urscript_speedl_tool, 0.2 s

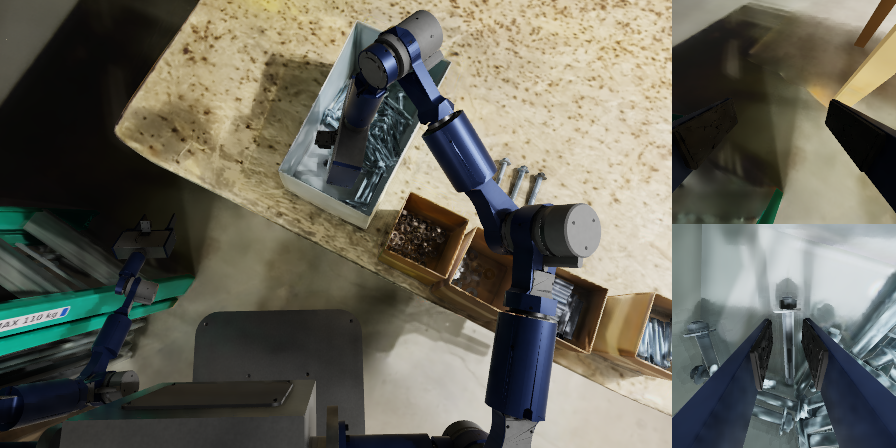R 7 717 282, -14 99 -2, 19 5 98, 27. L -578 1257 306, -3 66 75, 100 2 3, 86. Base. Camera 735, 0 97 22, 100 0 0

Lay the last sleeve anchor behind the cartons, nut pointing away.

speedl(in_tool([0.007, 0.015, -0.013, -0.04, 0.00, -0.05]), a=5) # right
rq_move(255) # right
speedl(in_tool([0.000, 0.000, 0.000, 0.00, 0.00, 0.00]), a=5) # left
rq_move(0) # left
set_base([0.000, 0.000, 0.00])
